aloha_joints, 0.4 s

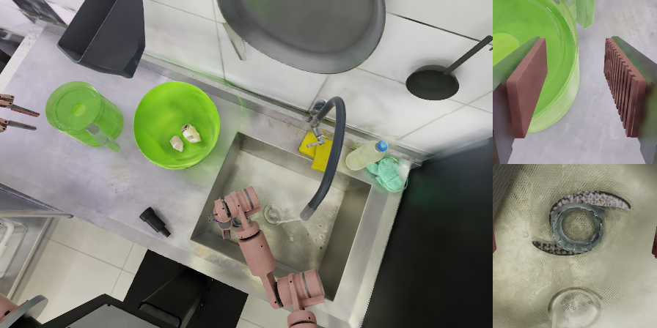R joints -39 105 67 -60 20 106 -73, 342 -61 170, -6 2 -100, 87 49 -4, 77. L joints -118 -36 55 -98 -99 125 34, 382 510 478, 20 -57 -79, -94 -33 1, 31. Camera 357 -134 1175, 19 8 -98, 38 -92 0
[-2.065, -0.636, 0.951, -1.708, -1.724, 2.190, 0.589, 0.38, -0.684, 1.824, 1.163, -1.044, 0.352, 1.858, -1.277, 0.94]

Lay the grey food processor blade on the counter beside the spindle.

[-2.065, -0.636, 0.951, -1.708, -1.724, 2.190, 0.589, 0.40, -0.808, 1.788, 1.061, -1.010, 0.327, 1.641, -1.424, 0.95]
